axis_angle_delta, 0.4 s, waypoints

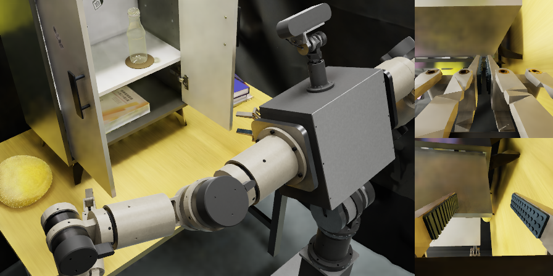R 503 -70 142, 85 52 -5, -2 -6 -100, 68. L 530 507 170, 88 -48 0, 0 0 -100, 4. Base. Camera -450 935 1248, 56 -51 -65, -67 -74 0

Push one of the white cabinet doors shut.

right position: 4.5 -1.6 4.2; rotation: 0.95 -0.28 -0.14 3.5; gripper: 6.8
left position: 0.0 0.0 0.0; rotation: 0.04 0.45 0.89 0.1
base: 0.0 0.0 0.0
